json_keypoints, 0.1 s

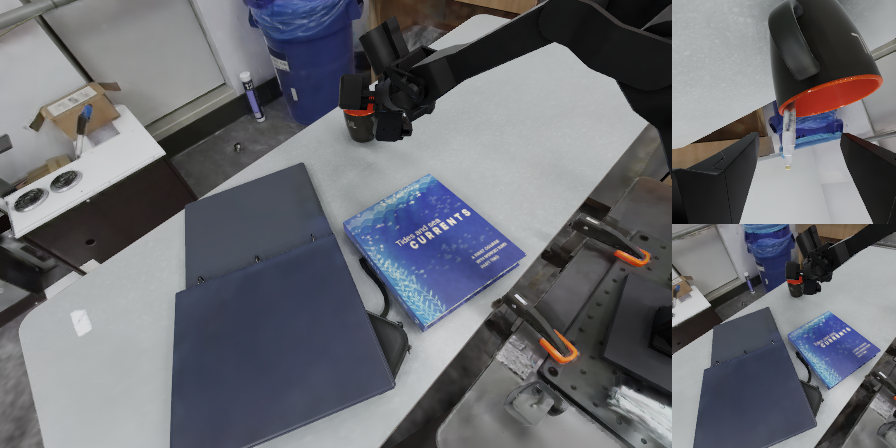R 575 -195 121, 63 -55 -55, 74 63 23, 55. Camera 228 323 516, 45 -40 -80, -79 -60 -14
{"arm": {"points": [499.3, -129.7, 186.4, 547.7, -218.6, 112.0, 603.0, -171.6, 129.2]}}

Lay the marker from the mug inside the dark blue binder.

{"arm": {"points": [502.4, -136.4, 183.4, 553.7, -222.6, 109.9, 602.3, -181.9, 125.0]}}
